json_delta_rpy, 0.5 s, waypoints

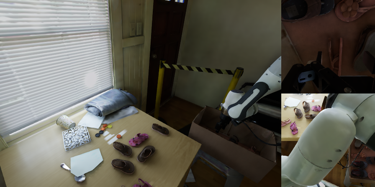R 494 -214 -4, -2 -1 -100, 1 100 -1, 74. Camera 176 702 754, 73 -45 -52, -51 -86 3

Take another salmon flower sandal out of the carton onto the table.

{"arm": {"position": {"x": 8.0, "y": -2.3, "z": -11.6}, "rotation": {"roll": 0.3, "pitch": -0.5, "yaw": -0.1}}}
